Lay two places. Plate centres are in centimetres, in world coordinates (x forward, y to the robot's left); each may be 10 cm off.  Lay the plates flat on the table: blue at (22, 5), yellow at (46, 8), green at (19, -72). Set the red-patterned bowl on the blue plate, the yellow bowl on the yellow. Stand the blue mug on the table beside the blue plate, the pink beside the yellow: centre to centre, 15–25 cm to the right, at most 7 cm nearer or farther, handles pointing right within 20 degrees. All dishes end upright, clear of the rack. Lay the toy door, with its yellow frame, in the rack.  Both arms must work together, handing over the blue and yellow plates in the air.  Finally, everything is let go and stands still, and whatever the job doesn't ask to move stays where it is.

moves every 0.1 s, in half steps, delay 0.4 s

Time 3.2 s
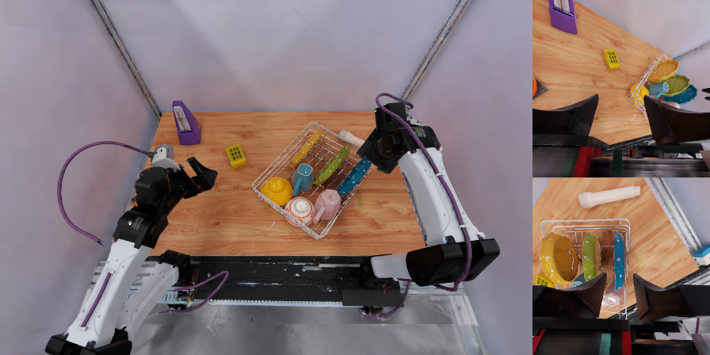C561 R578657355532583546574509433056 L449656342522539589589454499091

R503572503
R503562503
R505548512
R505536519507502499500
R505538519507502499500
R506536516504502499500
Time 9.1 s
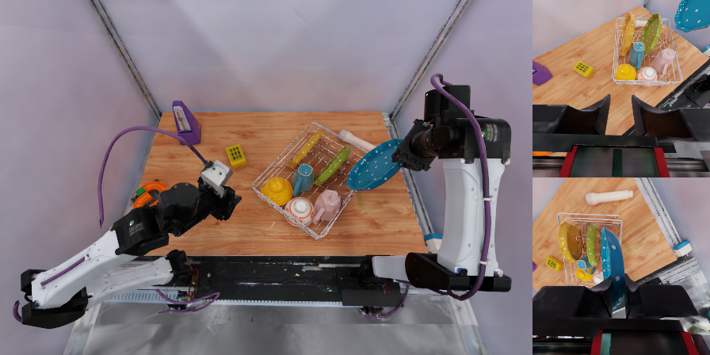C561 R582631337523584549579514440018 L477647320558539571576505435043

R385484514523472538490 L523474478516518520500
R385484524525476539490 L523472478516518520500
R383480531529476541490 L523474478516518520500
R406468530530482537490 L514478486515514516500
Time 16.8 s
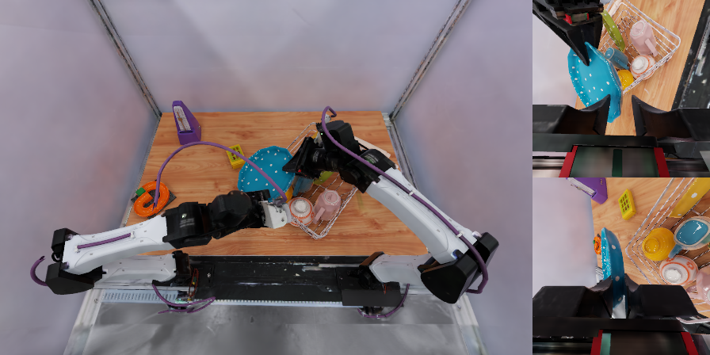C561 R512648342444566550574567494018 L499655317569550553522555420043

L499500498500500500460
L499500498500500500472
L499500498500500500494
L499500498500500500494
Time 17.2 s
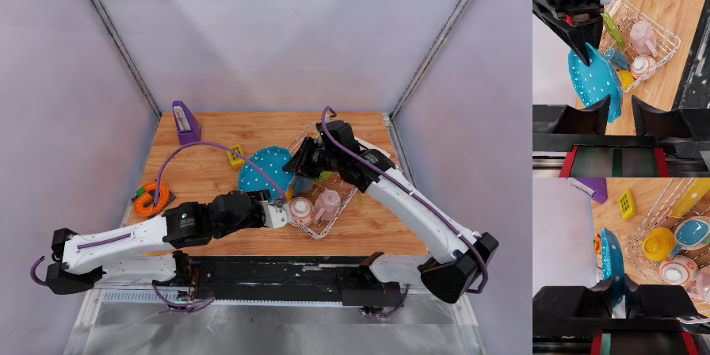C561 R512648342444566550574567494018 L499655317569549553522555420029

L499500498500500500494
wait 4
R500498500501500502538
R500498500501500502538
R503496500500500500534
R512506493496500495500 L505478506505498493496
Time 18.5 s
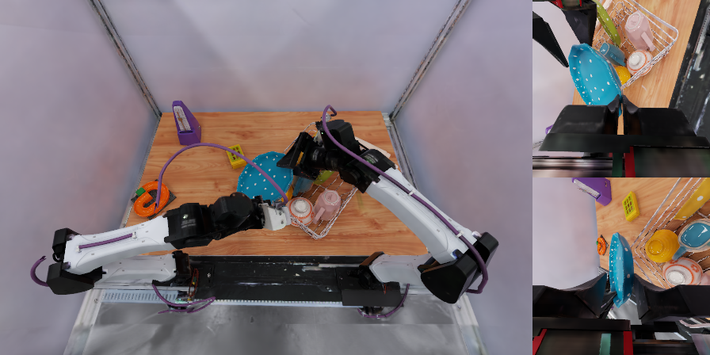C561 R511646343442563551571570495055 L498659316568554551519554418005

R560488479494506479500 L456514510503478500496
R563506482490510475500 L455514508503474500496
R556526496492518468500 L438524512502464509496
R545542504492526462500 L431532510502458512496
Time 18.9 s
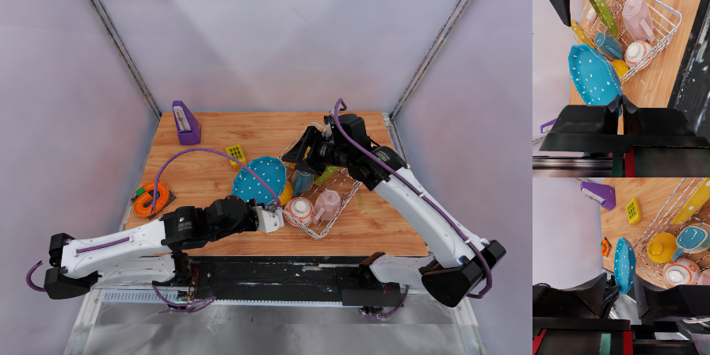C561 R515637343440559554568573496055 L492666315565557550519552417005

R538548508494526461500 L435528509503460513496
R535552515494530458500 L428536510503458516496
R533556522494534458500 L421538511504454517496
R533558525493534459500 L425534512506456516496
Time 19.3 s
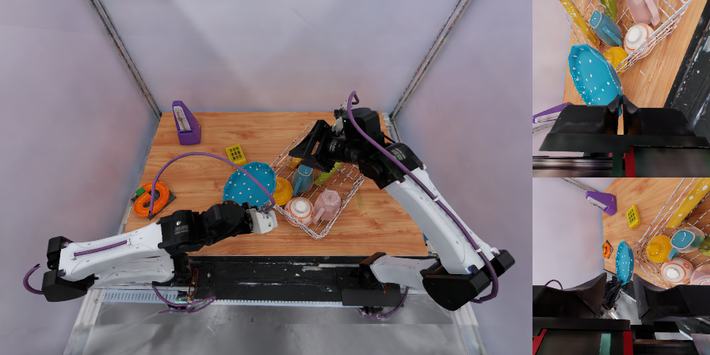C561 R520634344446560558570571492055 L485671314557562554525550417005

R536560525494538458500 L418538510505456519496
R537556526496540457500 L412540510506454521496
R539550522495538460500 L418536510508458522496
R540550524497538458500 L411540508507456525496
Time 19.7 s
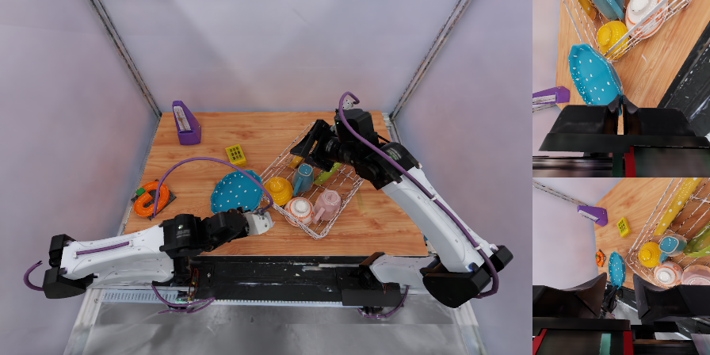C561 R520636346457563565575564487055 L478678313545568558532548418005

R544552526499540457500 L405542508508454529496
R544550519497536458500 L410540510510458528496
R542552520497538456500 L401546506509456534496
R546550522499540454500 L397546504511456535496
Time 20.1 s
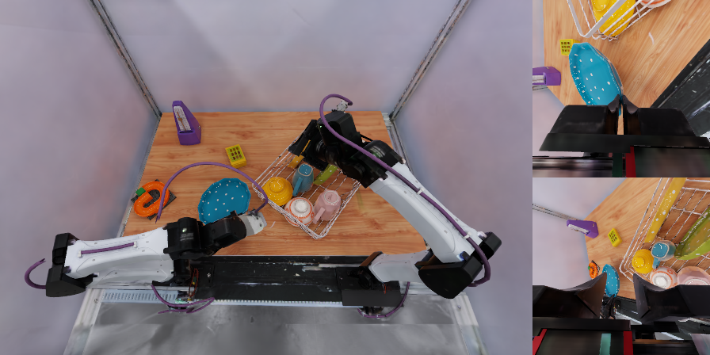C561 R519640351473565571579557477055 L470686311531574560541546422005

R545546517500538456500 L403538507512460537496
R548546518499538454500 L410548510514466535496
R551544515500538453500 L419556512515472531496
R551540515502536455500 L427558516517476530496
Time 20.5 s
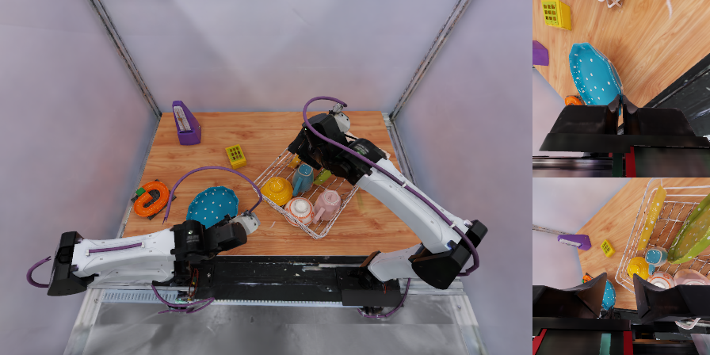C561 R519644357492565576579550466055 L461695309514579560552546428005

R552546517503540451500 L443534518517484524496
R555548520504544445500 L457506523521488519496
R557548526507548442500 L467492519517490512496
R559548524509548441500 L467492517514492514496
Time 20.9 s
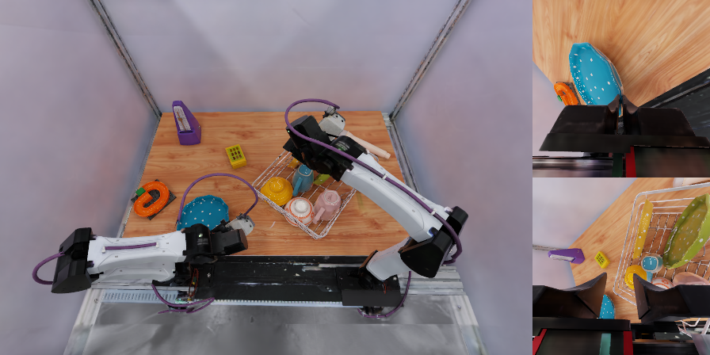C561 R519648362509562578578545456055 L453706307499582558555549432005

R560538510505538447500 L465492514513492515497
R561528505503528453500 L465492514513492515497
R558518501500518459500 L463492512511494517497
R555516501500514462500 L465492511511494517497
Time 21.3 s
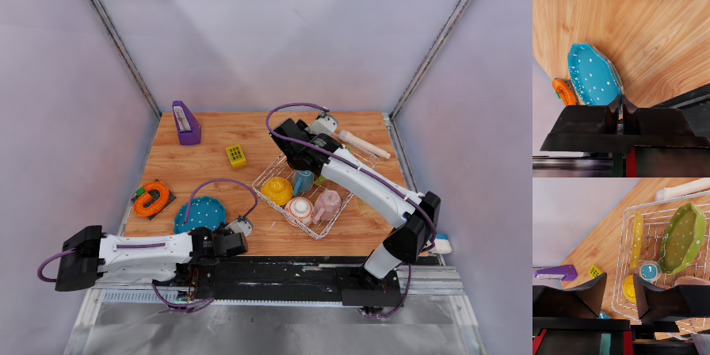C561 R519654367527558577574539445055 L453708308497580560556551435005

R552522504497512461500 L469492510510498515497
R548528502495510463500 L475490510509500514497
R549534503492510462500 L484490508507502512497
R554536502492512462500 L491490508505502506497
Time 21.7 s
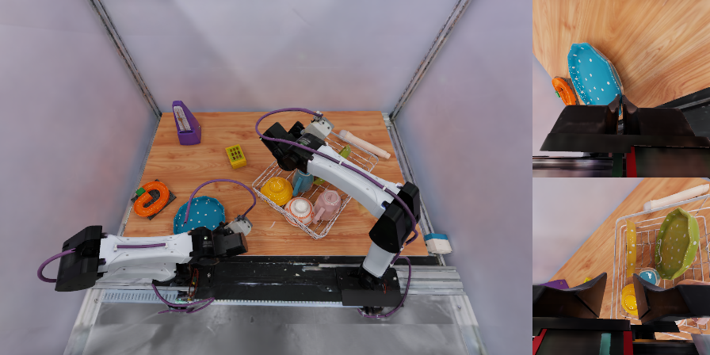C561 R521658371540552576570536438055 L452708308496579561557552437005

R555540501491512461500 L497494505
R554542497490510459500 L501496502
R552538494488508460500 L503498500
R551534489487508462500 L503498500
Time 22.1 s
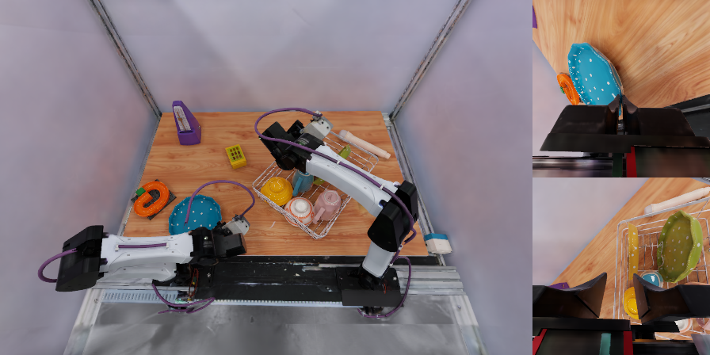C561 R521657373541549577569538438055 L448708310490576564556557440005

R550530488487508462500 L503498500
R550530485485508460500 L503498500
R550528485485506460500
R550526485487506462500
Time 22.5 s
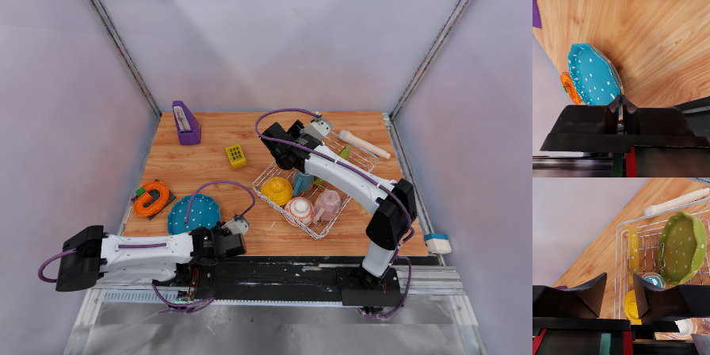C561 R522659375543548576568539438055 L448707310490576564555558440005

R549522483486506465500
R543520483487506469500
R533516483488504476500
R523510484492502484500
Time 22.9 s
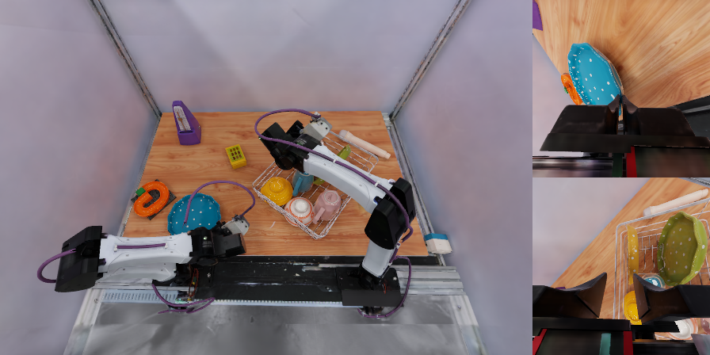C561 R522660375544547576568537437055 L448707310491576565554558440005

R515506487494500489500
R508502491
R502498496
R497494500
